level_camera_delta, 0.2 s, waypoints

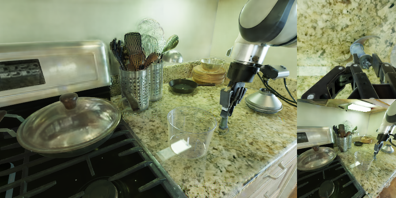R 257 286 455, -16 98 -11, -77 -19 -61, 27. Camera 363, 0 45 89, 100 1 0

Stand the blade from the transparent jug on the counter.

R503511502503500502473
